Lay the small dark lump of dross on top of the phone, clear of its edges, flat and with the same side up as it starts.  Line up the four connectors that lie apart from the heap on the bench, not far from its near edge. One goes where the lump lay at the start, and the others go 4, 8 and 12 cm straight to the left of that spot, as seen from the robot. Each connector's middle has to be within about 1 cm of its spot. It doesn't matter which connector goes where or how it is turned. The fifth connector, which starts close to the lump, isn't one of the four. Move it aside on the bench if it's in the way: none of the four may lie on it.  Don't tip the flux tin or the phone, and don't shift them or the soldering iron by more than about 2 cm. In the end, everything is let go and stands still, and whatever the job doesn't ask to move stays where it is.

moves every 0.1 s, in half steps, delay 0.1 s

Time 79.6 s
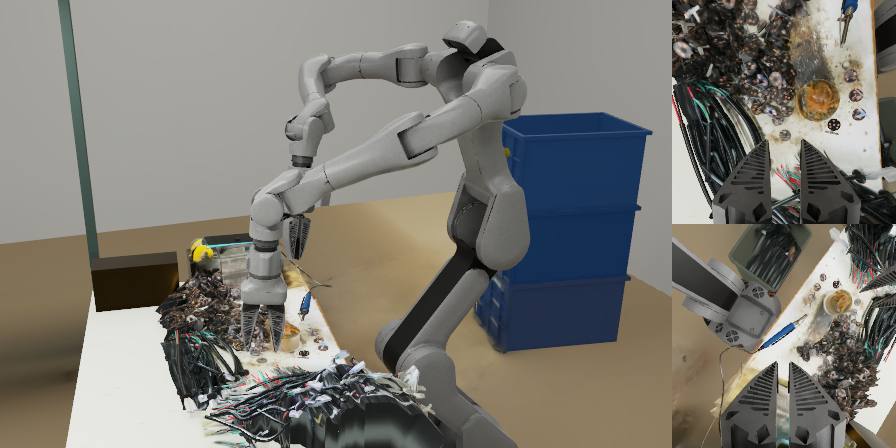C520 R474691709490598483437481425018e492593806 L459713628493600497599507508054e536581630

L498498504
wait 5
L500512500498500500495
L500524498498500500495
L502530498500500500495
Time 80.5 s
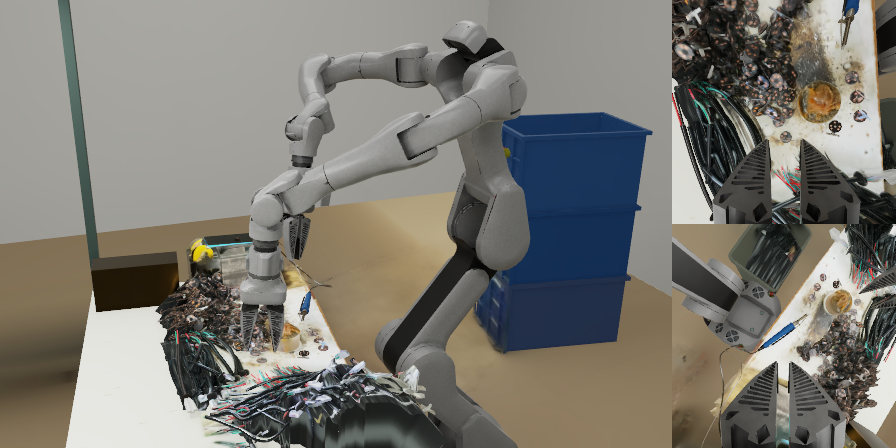C520 R474691709490598483437481425018e492593806 L459715628493600497599508508050e536582631

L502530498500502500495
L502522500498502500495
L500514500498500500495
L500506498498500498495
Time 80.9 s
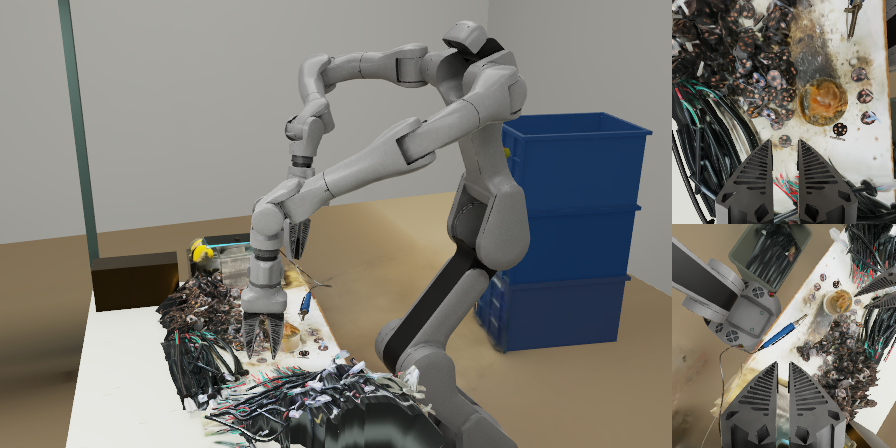C520 R474691709490598483437481425018e492593806 L459719628493600497599508508043e535585633

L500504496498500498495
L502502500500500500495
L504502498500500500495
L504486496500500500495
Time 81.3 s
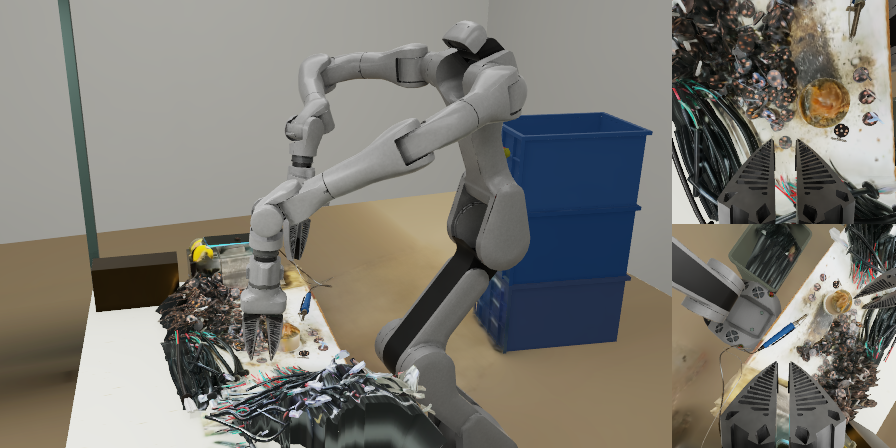C520 R474691709490598483437481425018e492593806 L459719628493600497599507508035e535585632

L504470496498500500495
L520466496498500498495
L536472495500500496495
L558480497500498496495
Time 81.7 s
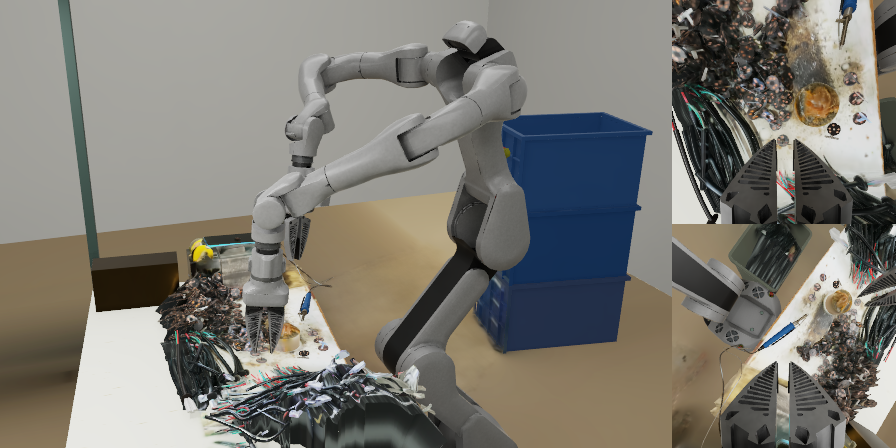C520 R474691709490598483437481425018e492593806 L462714629493600498600507507027e539581627

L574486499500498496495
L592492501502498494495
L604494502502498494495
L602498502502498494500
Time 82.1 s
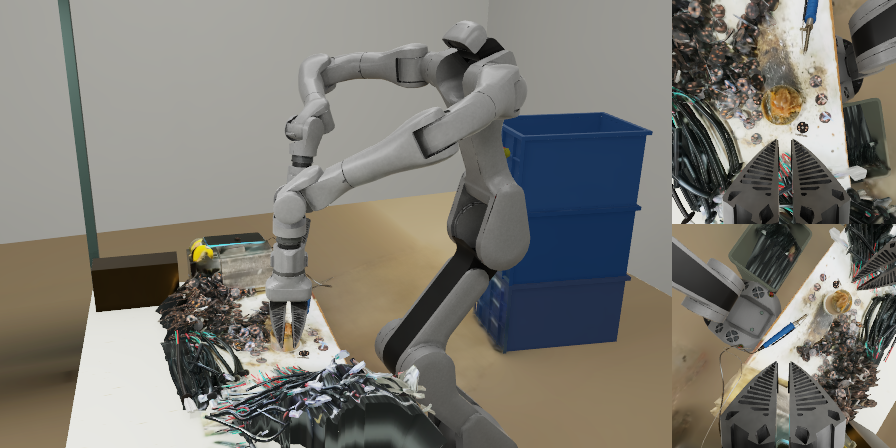C520 R474691709490598483437481425018e492593806 L480712631498600499600502507019e547576617

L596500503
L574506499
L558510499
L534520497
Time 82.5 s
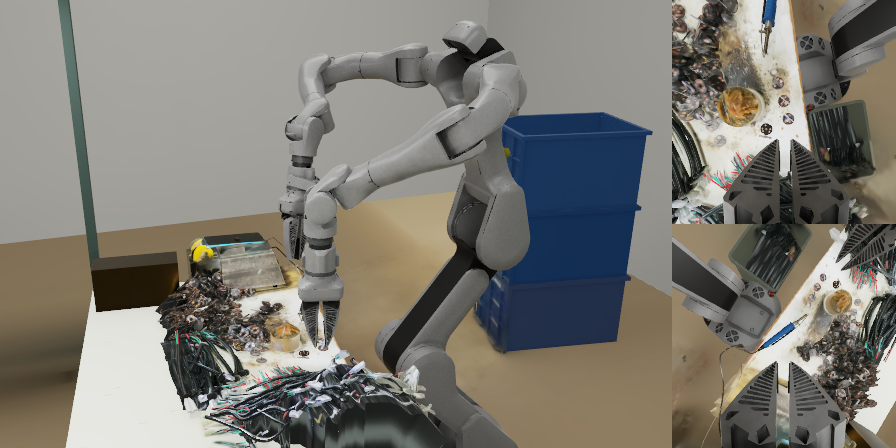C520 R474691709490598483437481425018e492593806 L496713633499600500600501507018e556575611

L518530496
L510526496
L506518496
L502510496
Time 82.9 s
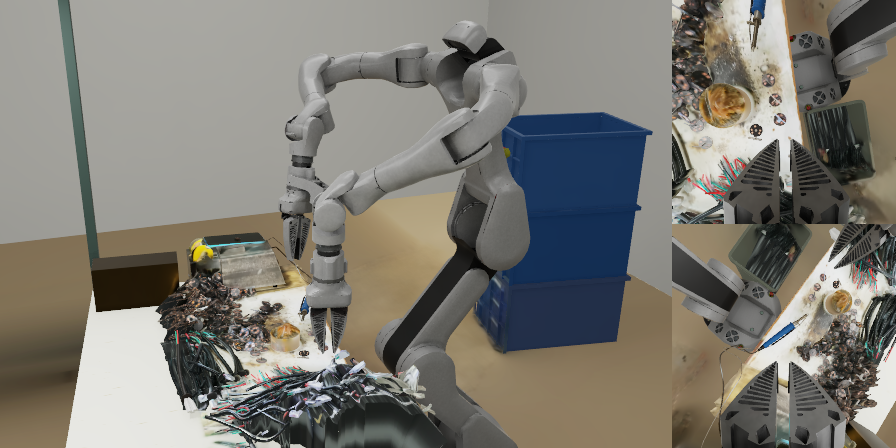C520 R474691709490598483437481425018e492593806 L498717632499600499600501508018e558576610

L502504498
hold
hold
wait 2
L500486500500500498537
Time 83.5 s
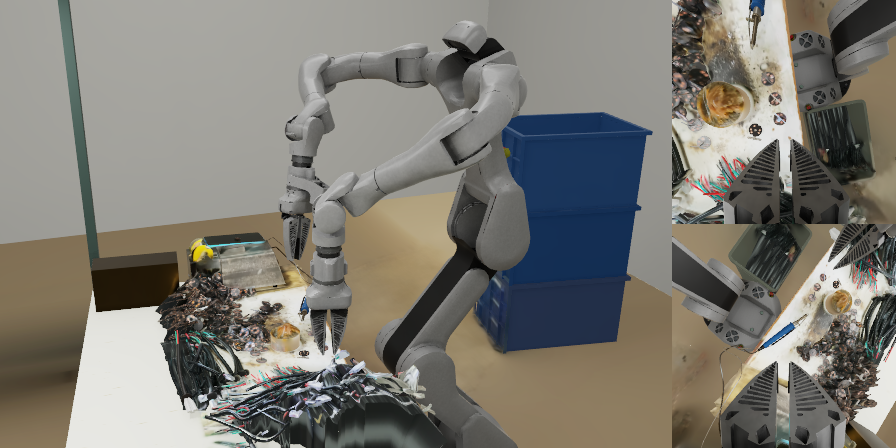C520 R474691709490598483437481425018e492593806 L498718632499600499600501508018e558576610

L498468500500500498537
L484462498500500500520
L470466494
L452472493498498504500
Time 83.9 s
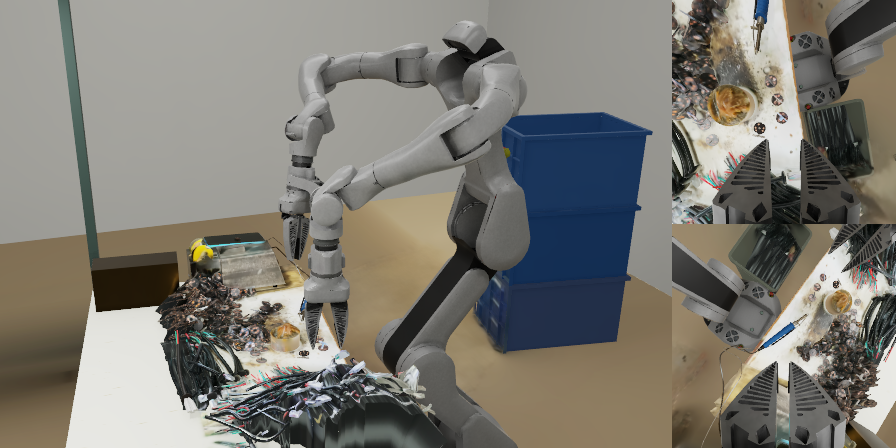C520 R474691709490598483437481425018e492593806 L496713632500600499600501507054e557574610

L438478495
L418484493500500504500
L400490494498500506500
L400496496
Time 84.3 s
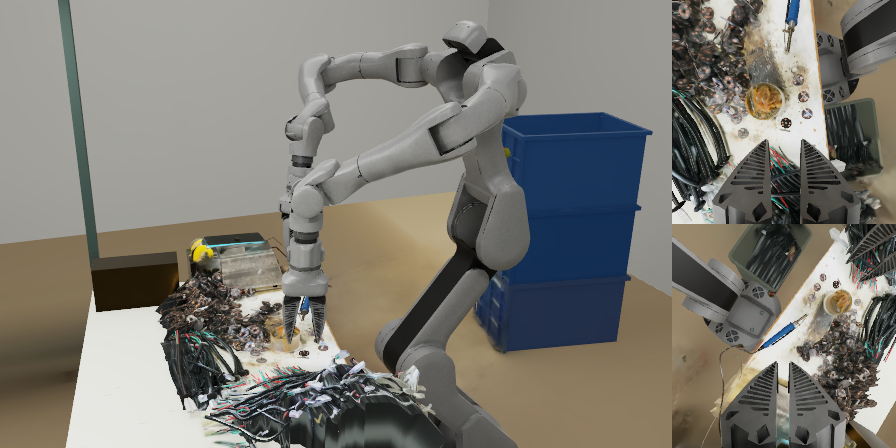C520 R474691709490598483437481425018e492593806 L478708629495600497600506508054e549574616

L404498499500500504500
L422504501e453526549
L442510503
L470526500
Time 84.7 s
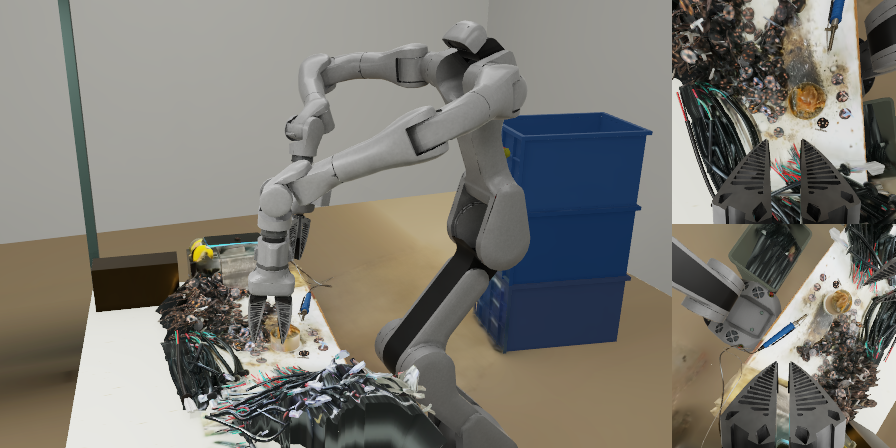C520 R474691709490598483437481425018e492593806 L462708628492600497599508509054e540577624

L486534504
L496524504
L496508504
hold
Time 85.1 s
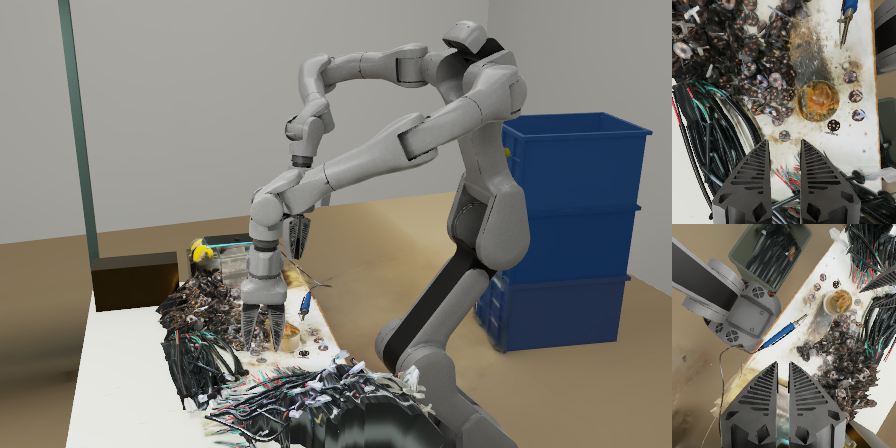C520 R474691709490598483437481425018e492593806 L459713628493600497599507508054e536582630

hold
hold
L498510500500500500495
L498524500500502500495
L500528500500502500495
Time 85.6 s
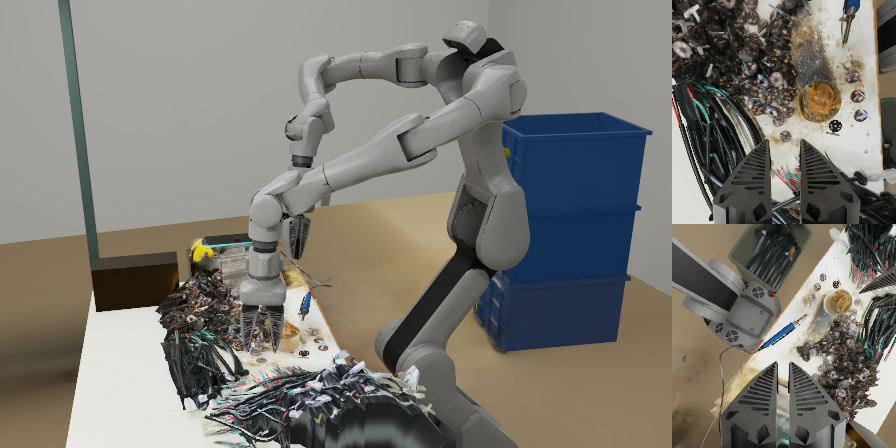C520 R474691709490598483437481425018e492593806 L459715628493600497599507508050e536583631

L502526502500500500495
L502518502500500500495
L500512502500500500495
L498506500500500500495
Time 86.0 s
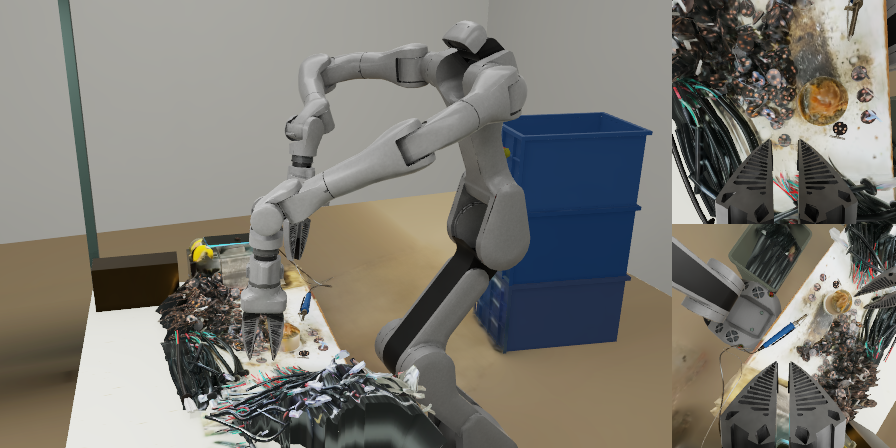C520 R474691709490598483437481425018e492593806 L459719628493600497599507508043e535586633

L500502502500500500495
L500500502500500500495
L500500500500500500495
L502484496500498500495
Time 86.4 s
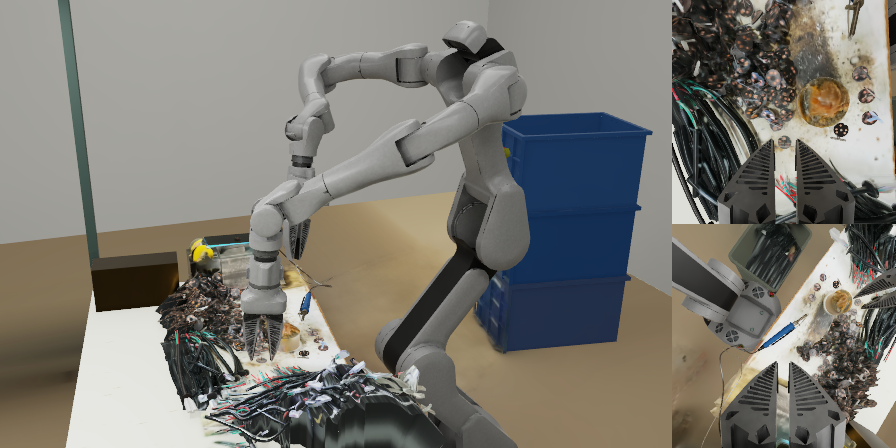C520 R474691709490598483437481425018e492593806 L459719628493600497599507507035e535585632

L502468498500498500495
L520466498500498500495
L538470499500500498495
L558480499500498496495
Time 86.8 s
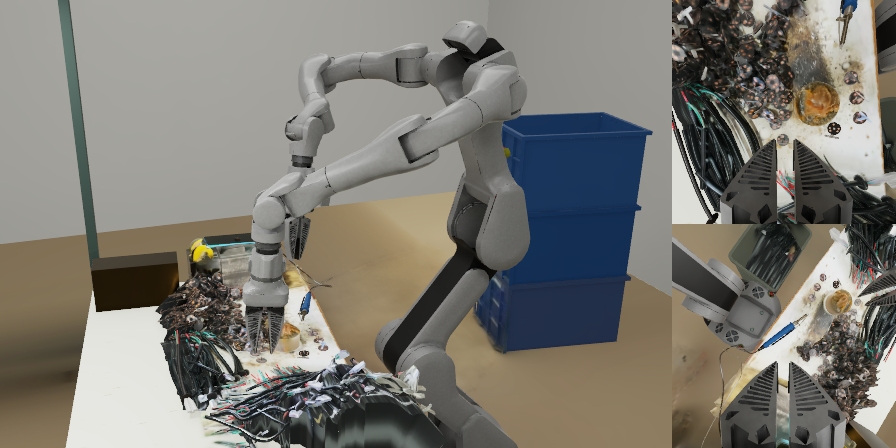C520 R474691709490598483437481425018e492593806 L463714629493600497600507507027e539581627

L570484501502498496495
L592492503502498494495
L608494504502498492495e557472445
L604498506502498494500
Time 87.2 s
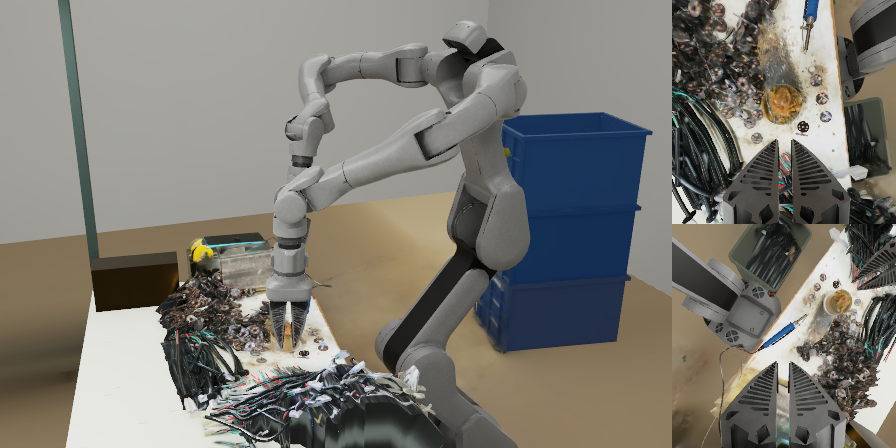C520 R474691709490598483437481425018e492593806 L480713631498600498600502506019e548577617

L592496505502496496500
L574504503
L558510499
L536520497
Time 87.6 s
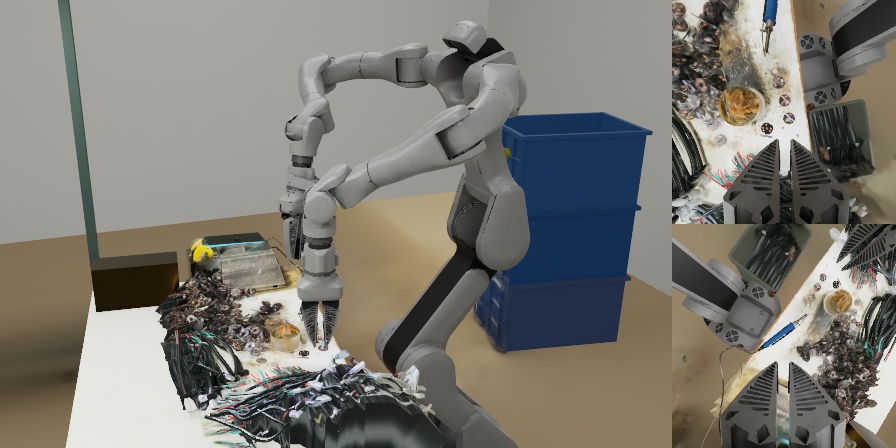C520 R474691709490598483437481425018e492593806 L495713632500600499600501507018e556575611

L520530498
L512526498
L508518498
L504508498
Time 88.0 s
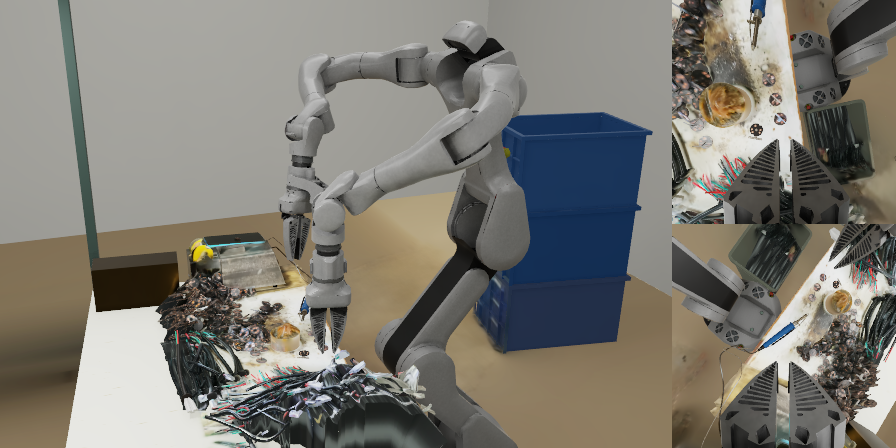C520 R474691709490598483437481425018e492593806 L497717632499600499600501508018e558577610

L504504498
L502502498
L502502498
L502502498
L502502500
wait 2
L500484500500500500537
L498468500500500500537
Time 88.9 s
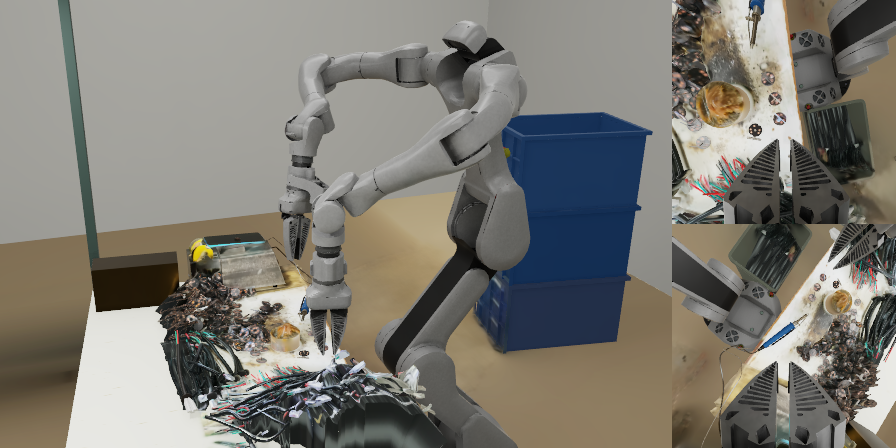C520 R474691709490598483437481425018e492593806 L498717632499600499600501508035e557576610

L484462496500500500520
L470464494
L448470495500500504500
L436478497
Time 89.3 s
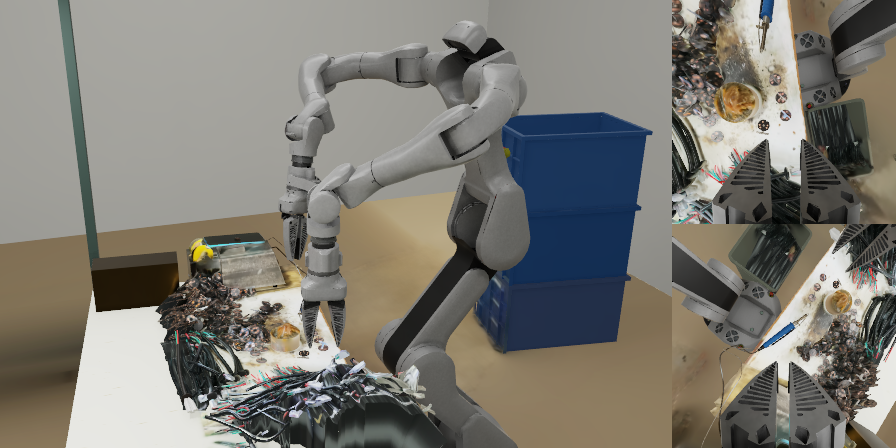C520 R474691709490598483437481425018e492593806 L492711631498600498600502508054e555574611

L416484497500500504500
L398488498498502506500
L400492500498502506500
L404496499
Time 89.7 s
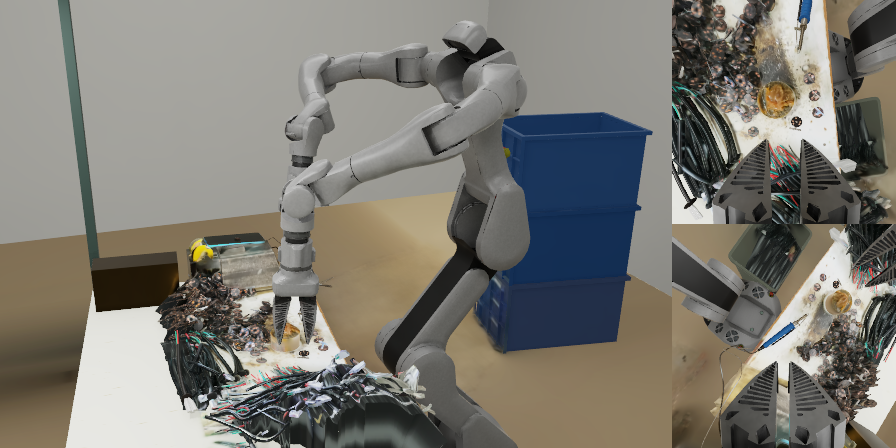C520 R474691709490598483437481425018e492593806 L473708628494600496599507508054e547575618

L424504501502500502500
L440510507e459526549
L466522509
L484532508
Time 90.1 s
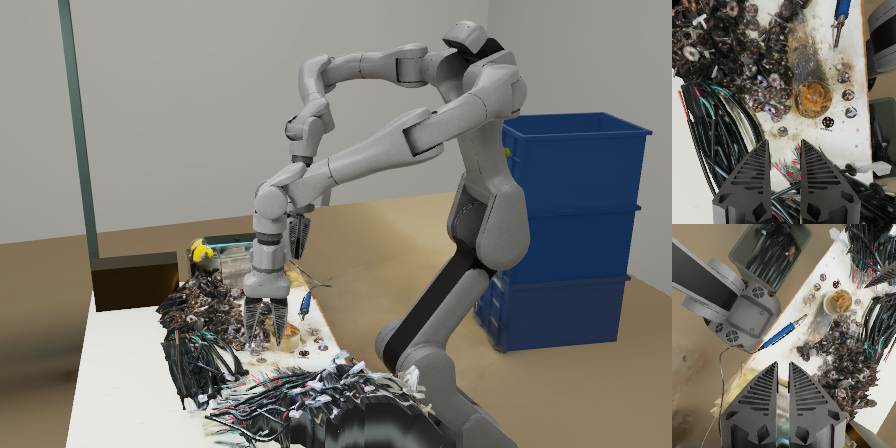C520 R474691709490598483437481425018e492593806 L459710627492600497599508508054e538579627

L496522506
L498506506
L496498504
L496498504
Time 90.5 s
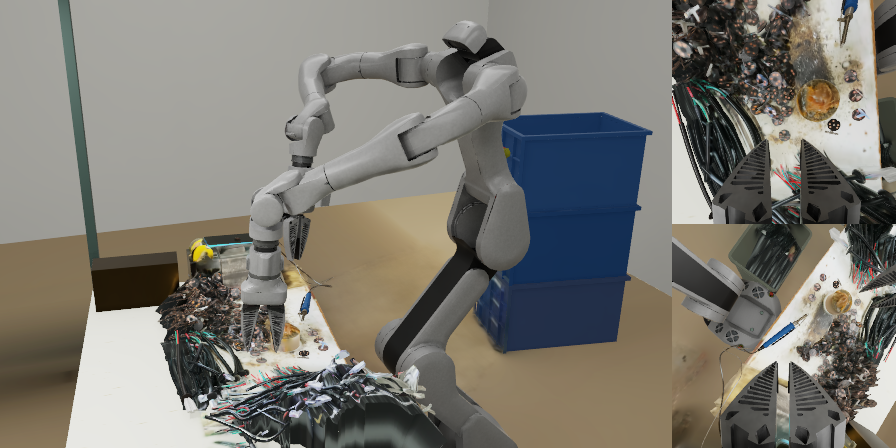C520 R474691709490598483437481425018e492593806 L459713627493600497599507508054e536582630

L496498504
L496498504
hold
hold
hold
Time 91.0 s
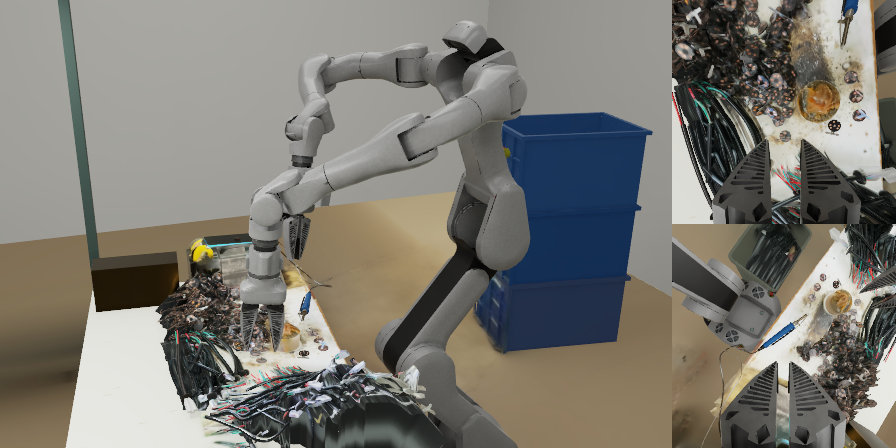C520 R474691709490598483437481425018e492593806 L459713628493600497599507508054e536582630

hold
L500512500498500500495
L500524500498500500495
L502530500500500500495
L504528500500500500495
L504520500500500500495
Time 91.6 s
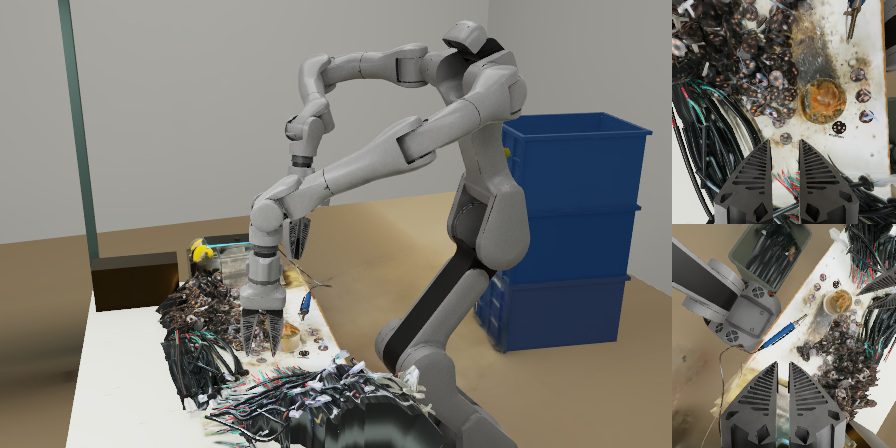C520 R474691709490598483437481425018e492593806 L459717628492600497599508508046e535584632

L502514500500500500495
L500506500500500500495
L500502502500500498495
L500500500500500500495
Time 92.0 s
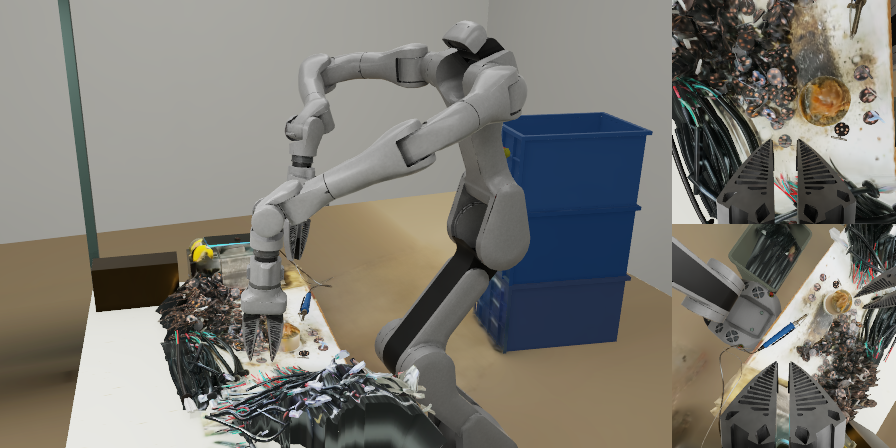C520 R474691709490598483437481425018e492593806 L458719628492600496599508508039e535586632

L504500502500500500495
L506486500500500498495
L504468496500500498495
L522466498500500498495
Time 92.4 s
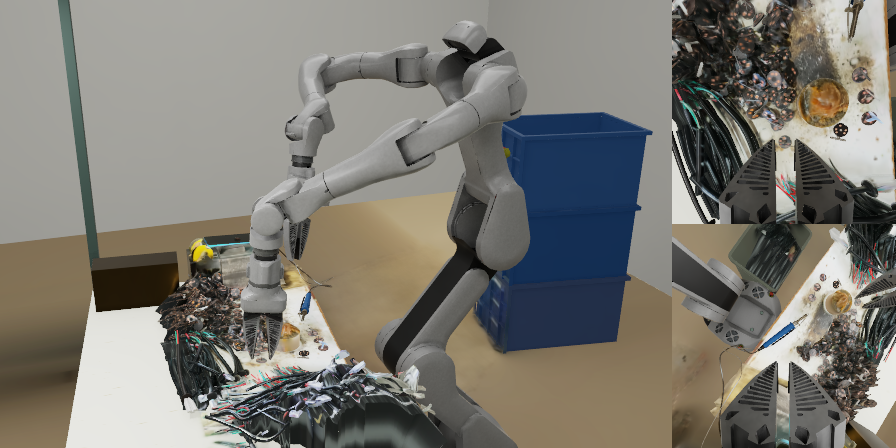C520 R474691709490598483437481425018e492593806 L459717629493600497599507507031e536584631

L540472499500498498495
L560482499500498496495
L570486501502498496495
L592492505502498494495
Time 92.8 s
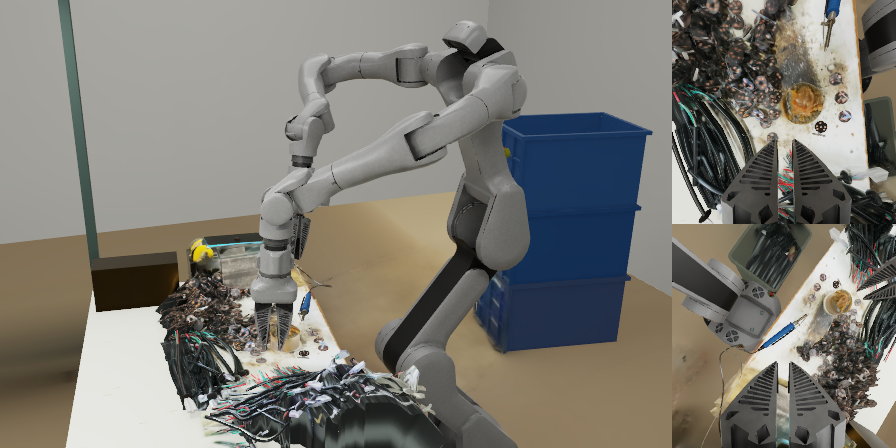C520 R474691709490598483437481425018e492593806 L469713630495600497600505507023e543579622

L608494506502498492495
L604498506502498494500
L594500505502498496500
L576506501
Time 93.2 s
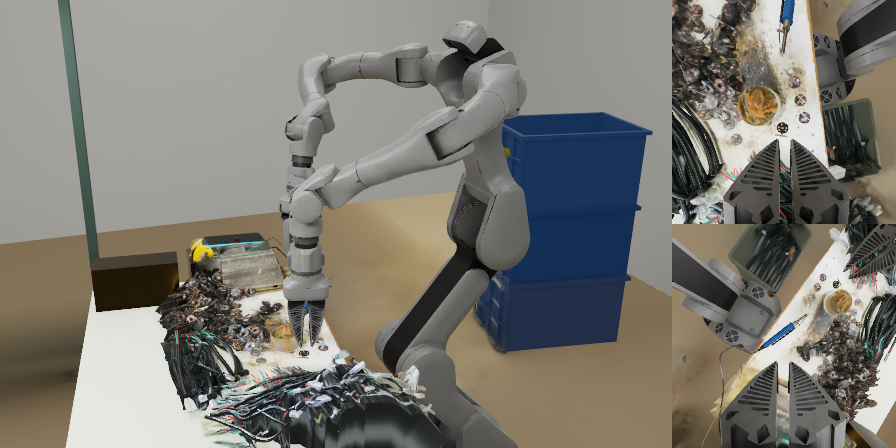C520 R474691709490598483437481425018e492593806 L489712632499600499600501507018e553576613

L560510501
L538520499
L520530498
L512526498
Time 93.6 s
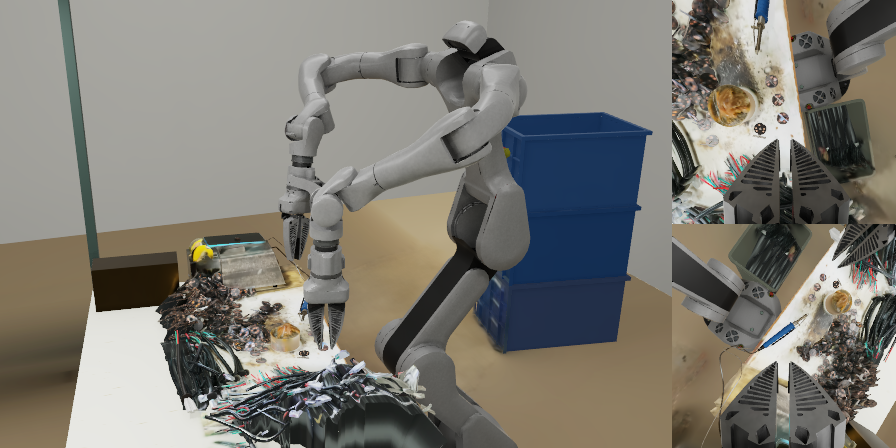C520 R474691709490598483437481425018e492593806 L497716632499600499600501507018e558576610

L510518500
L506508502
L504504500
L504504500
